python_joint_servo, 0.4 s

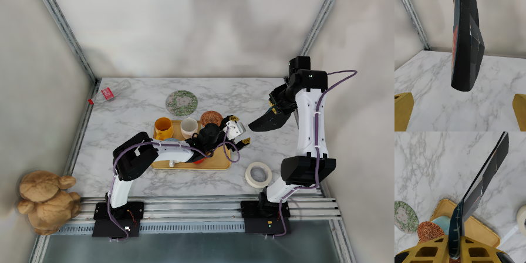R joints -5 91 111 -89 -6 57, 321 -317 290, 36 8 -93, -82 -45 -35, 8. L joints -60 116 69 39 1 14, 285 -212 184, 46 -88 -14, -88 -43 -21, 85. Camera -189 -13 951, 52 -1 -85, -1 -100 0
right.servo_j([-0.083, 1.589, 1.937, -1.559, -0.111, 1.001])
right.gripper.move(0.008)
left.servo_j([-1.045, 2.022, 1.212, 0.680, 0.025, 0.240])
left.gripper.move(0.085)

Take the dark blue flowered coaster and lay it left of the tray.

right.servo_j([-0.083, 1.591, 1.937, -1.559, -0.111, 1.002])
right.gripper.move(0.000)
left.servo_j([-1.051, 2.229, 1.507, 0.575, 0.017, 0.236])
left.gripper.move(0.086)
